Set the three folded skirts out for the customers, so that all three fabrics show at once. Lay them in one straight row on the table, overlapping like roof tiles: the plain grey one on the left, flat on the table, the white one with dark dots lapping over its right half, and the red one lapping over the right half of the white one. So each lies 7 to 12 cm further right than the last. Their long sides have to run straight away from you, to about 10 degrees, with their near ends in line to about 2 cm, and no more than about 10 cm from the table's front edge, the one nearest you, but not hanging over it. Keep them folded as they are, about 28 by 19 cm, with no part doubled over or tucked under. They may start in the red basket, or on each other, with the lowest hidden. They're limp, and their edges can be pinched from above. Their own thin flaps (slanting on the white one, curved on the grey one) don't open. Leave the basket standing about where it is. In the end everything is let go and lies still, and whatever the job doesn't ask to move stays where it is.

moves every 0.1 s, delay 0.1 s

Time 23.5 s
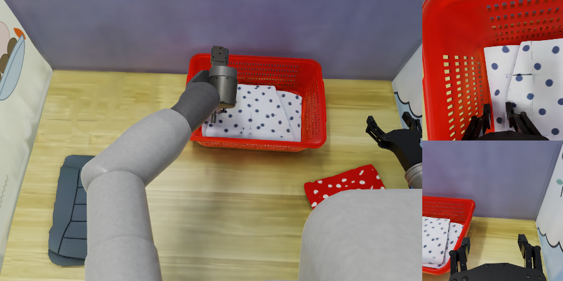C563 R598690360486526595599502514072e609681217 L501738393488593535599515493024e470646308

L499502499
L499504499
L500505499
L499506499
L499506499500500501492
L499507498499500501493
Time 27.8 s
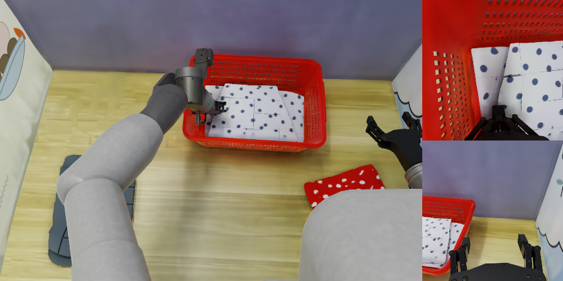C563 R598690360486526595599502514072e609681217 L507740392522592533598479493000e461647305

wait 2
L499493500500500501514
L498487500500500502505
L496485502501500506505
L496485505502500509500
L496487506502500513508
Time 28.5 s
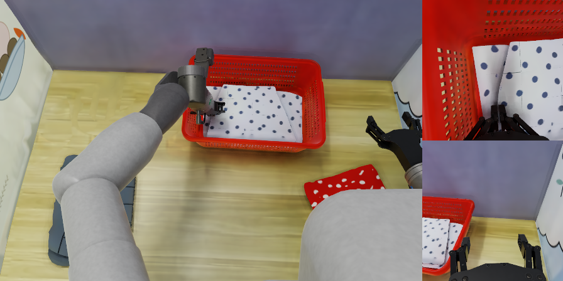C563 R598690360486526595599502514072e609681217 L504738391515594532599486494003e460646305

L497491505502501515507
L501493504502501510505
L498493505502501511506
L495493506502500514506
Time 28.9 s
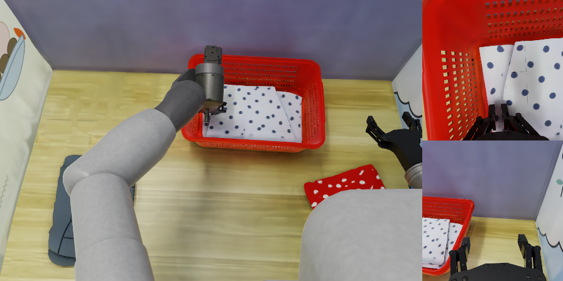C563 R598690360486526595599502514072e609681217 L503737391500594533600502493010e464645307

L501493505502500509500
L501494505502500505500
L498494505502500505500
L501494505502500503500
